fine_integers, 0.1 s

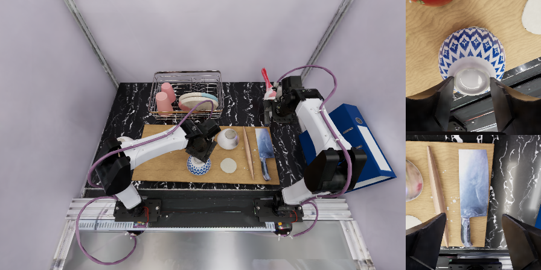R 335 -299 184, 41 0 -91, 1 -100 1, 77. L 202 36 113, 24 -14 -96, -52 -85 0, 49. Camera -121 11 854, 51 1 -86, 0 -100 -1
33471,-29856,18383,30694,157,6528,7675,20218,3627,11299,29265,-8221,4185,4927

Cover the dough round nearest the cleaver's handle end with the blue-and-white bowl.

33656,-29877,18188,30695,122,6465,7728,20401,-45,12657,29299,-7717,4774,3384
